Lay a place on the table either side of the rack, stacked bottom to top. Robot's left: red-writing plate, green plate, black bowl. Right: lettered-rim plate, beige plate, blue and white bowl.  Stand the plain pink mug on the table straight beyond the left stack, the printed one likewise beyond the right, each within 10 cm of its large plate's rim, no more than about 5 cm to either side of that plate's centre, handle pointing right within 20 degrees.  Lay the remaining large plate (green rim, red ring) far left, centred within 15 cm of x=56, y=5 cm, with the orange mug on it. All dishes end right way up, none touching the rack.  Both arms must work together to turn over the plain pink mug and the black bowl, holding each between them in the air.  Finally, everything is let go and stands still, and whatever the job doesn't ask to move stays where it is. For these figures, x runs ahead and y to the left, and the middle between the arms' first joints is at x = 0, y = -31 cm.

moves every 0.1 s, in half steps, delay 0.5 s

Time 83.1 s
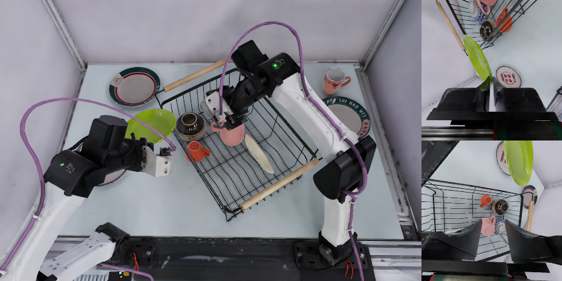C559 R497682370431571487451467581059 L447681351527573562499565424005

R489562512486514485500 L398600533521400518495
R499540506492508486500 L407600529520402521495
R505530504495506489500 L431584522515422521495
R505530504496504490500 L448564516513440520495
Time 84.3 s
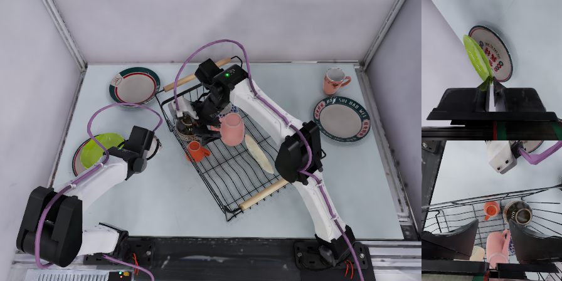C559 R486707375441578479465499594074 L418722360454573550551568447005

R500496500 L487498494501494509495
L493496500
L497498499
R498496501
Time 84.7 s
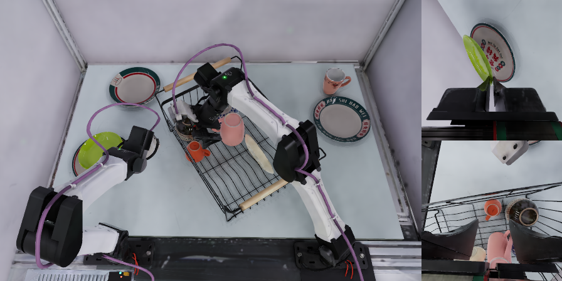C559 R487709374442579478466501594074 L416722360450571550552570451005

R498496501
R497496502
R497496502
R497496502
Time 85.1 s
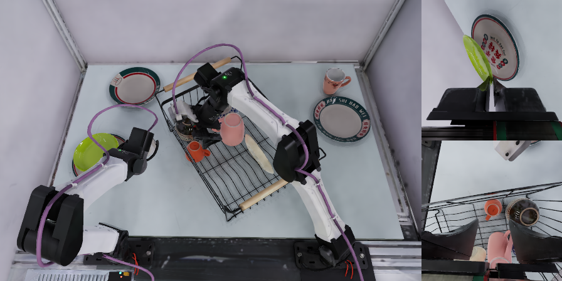C559 R487709374443579478466501594074 L414722359446569549551573453005

R482512502503498505500 L505520504
R465528501507498507500 L506540510499502498495
R461548494504496507500 L507550507496502498495
R459562488503496505500 L505552504
R471550492503498505500 L505538504
R484544501 L506532506
R495532503500502504500 L504528502501502497495
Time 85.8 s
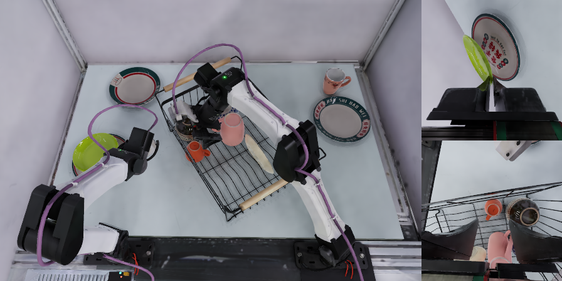C559 R485712374443579478465501594074 L415725359446569548550572452005

R498520504499504503500 L503528501496502498495
R498506504 L503522498
R498502504 L503514498
L499504503499502498519
